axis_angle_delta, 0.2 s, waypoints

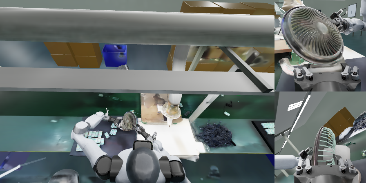R 389 44 92, 69 73 4, 58 -51 -64, 56. L 424 143 3, -24 -95 -20, -97 24 1, 77. Camera -62 37 1155, 64 -2 -77, 0 -100 2

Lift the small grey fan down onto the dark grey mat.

right position: 0.1 0.0 0.3; rotation: 0.70 -0.70 -0.10 0.8; gripper: 1.6
left position: 0.1 -0.1 -0.1; rotation: 0.13 -0.99 0.00 0.1; gripper: 4.7
